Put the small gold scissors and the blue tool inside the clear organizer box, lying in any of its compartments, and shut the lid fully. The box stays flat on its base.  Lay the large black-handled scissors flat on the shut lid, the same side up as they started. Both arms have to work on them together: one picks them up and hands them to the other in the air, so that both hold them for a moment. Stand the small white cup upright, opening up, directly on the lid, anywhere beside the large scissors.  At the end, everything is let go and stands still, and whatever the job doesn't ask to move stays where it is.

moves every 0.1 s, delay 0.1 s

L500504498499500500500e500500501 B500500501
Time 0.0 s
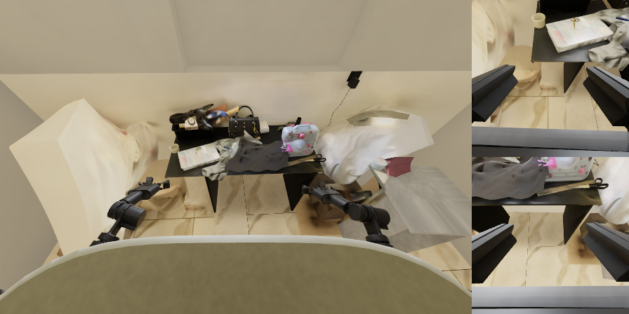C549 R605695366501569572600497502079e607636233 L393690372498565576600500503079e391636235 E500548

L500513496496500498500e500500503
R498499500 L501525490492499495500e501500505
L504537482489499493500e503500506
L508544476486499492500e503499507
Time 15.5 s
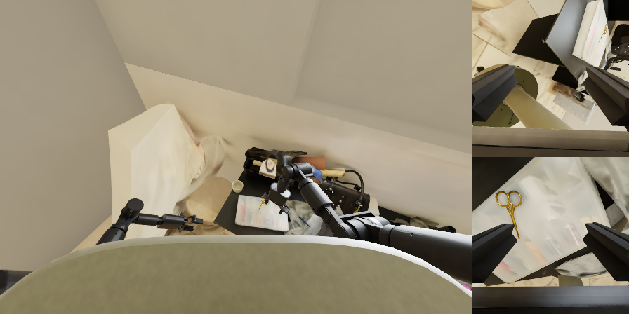C549 R553721347500600500577500436079e579619283 L451726324573567514565426515079e401636250 E500548

B519502510
B519502510
B519502510
B519503510
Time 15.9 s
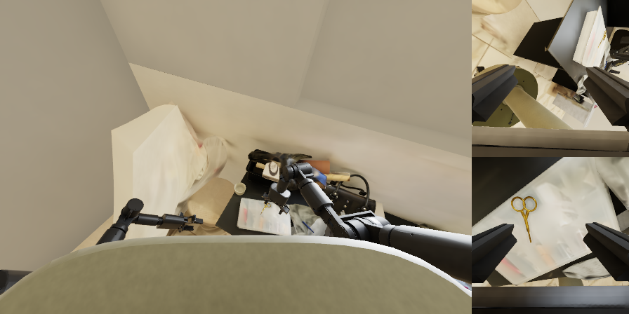C548 R553721348500600500576500436079e579619285 L451725326573567514565426514079e400636253 E500548

B519503511
B519503511
B519502511
B519502511
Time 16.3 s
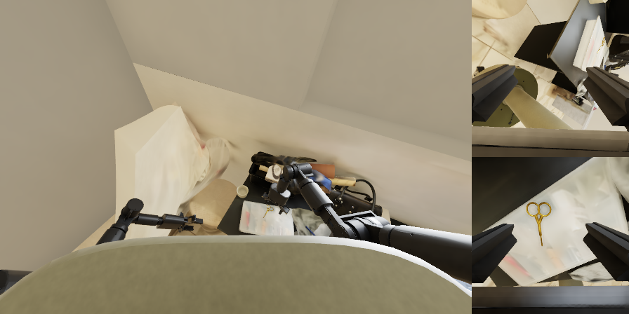C548 R552723349500600500577500436079e578621285 L450728326573567514565426514079e399638253 E500548

B519502510
B514502507
B509501504
hold
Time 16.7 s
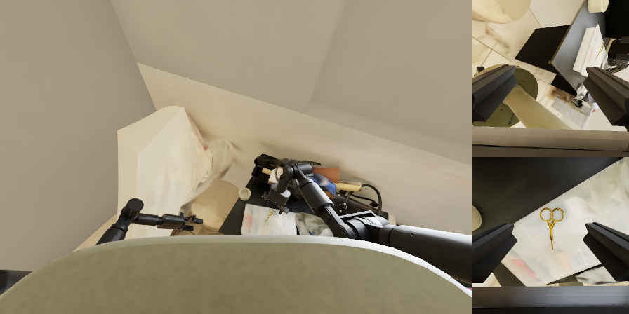C548 R554724352500600500577500436079e580622288 L452728329573567514565426514079e402639256 E500548

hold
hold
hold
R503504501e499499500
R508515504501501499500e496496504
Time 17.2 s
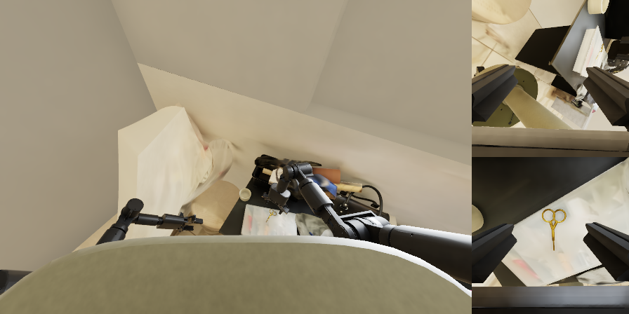C548 R554724352500600500577500436079e580622288 L453728329573567514565426514079e402639255 E500548

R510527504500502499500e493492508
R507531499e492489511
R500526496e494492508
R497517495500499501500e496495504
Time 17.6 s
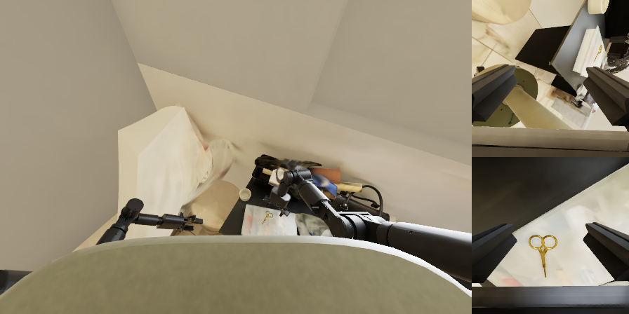C548 R558735352501600500576499435079e578619292 L453728329573567514565426514079e402639255 E500548

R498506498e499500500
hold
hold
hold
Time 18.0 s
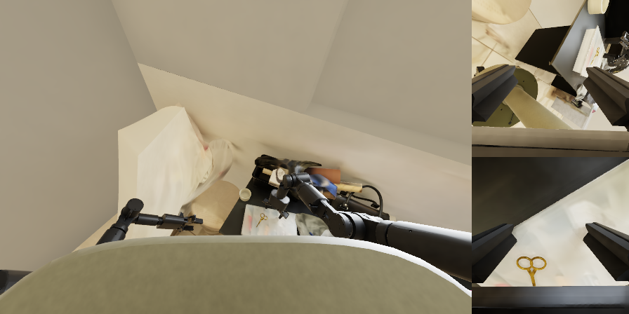C548 R557738351500600500576500435079e577618292 L453728329573567514565426514079e402639255 E500548

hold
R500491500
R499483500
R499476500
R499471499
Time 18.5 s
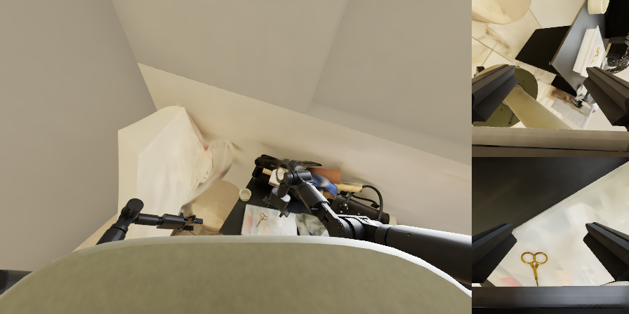C548 R557733351500600500576500435079e576620289 L453728329573567514565426514079e402639255 E500548

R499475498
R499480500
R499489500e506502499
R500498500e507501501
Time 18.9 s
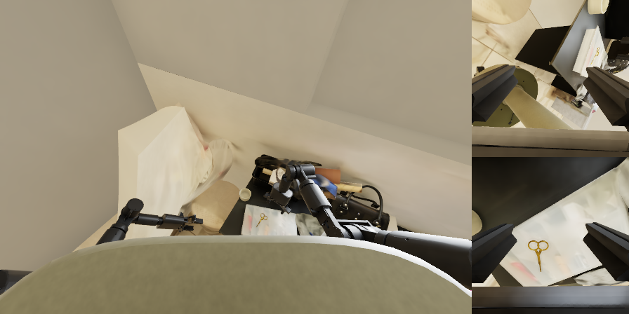C548 R557723352500600500576500435079e576623286 L453728329573567514565426514079e402639255 E500548

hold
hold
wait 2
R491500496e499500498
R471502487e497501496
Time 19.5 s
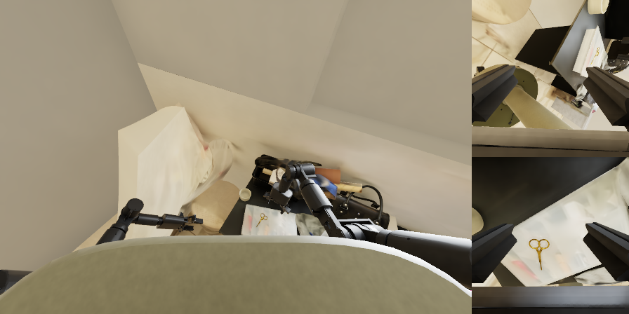C548 R556723351500600500576500435079e577623286 L453728329573567514565426514079e402639255 E500548

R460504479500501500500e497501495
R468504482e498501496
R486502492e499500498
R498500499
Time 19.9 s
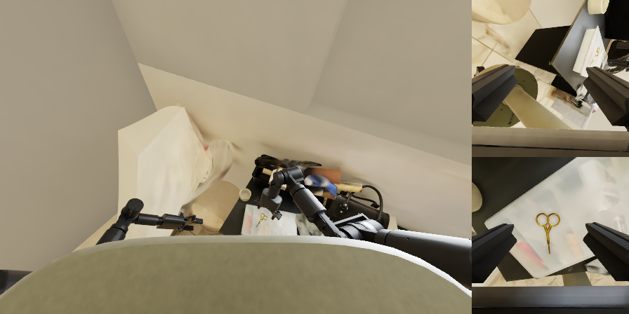C548 R543725344500600500575500434079e576623284 L453728329573567514565426514079e402639255 E500548

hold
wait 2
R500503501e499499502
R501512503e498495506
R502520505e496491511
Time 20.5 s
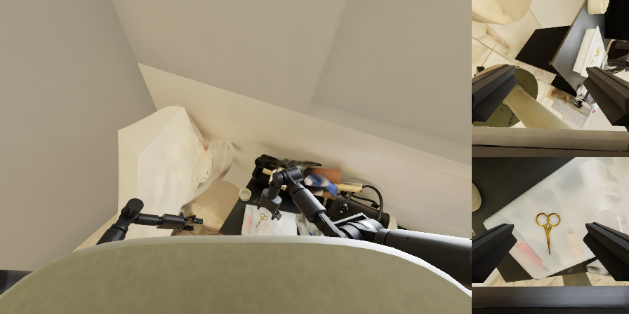C548 R543725344500600500575500434079e576623284 L453728329573567514565426514079e402639255 E500548

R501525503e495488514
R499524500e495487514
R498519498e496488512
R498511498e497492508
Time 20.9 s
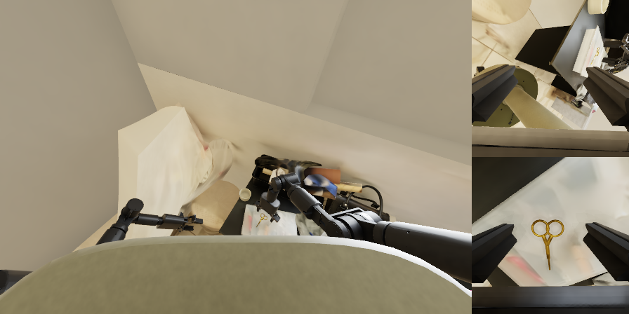C548 R544736345500600500576500435079e574618290 L453728329573567514565426514079e402639255 E500548

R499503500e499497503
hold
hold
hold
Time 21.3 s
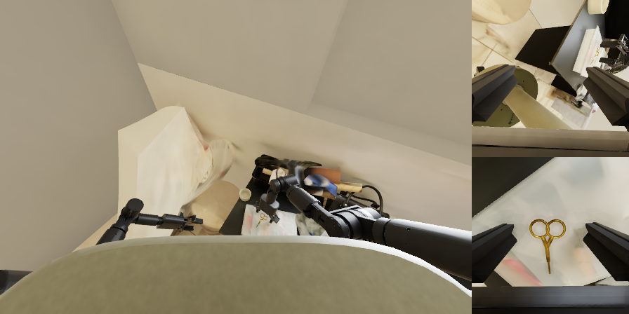C548 R543738345500600500576500435079e573617291 L453728329573567514565426514079e402639255 E500548

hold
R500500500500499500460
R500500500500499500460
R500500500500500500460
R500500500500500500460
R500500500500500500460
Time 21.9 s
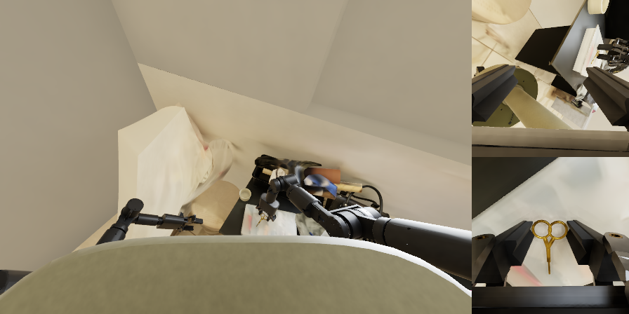C548 R543738345500600500576500435043e573616292 L453728329573567514565426514079e402639255 E500548

R500500500500500500460
R500500500500500500460
R500487498500499500490
R500474497
